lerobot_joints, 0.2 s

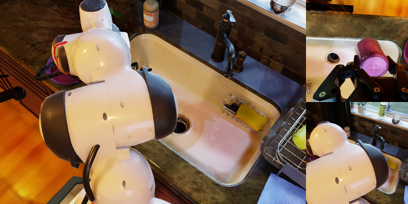R joints 26 0 27 -133 -1 135 48, 311 410 151, 1 2 -100, -6 100 2, 62. Camera -97 -155 1084, 40 35 -85, 66 -75 0
{"j1.pos": 26.2, "j2.pos": 0.5, "j3.pos": 26.7, "j4.pos": -133.1, "j5.pos": -1.2, "j6.pos": 134.7, "j7.pos": 48.4, "grip.pos": 69}

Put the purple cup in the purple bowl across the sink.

{"j1.pos": 28.9, "j2.pos": 9.4, "j3.pos": 27.7, "j4.pos": -122.2, "j5.pos": -7.0, "j6.pos": 130.2, "j7.pos": 56.6, "grip.pos": 24}
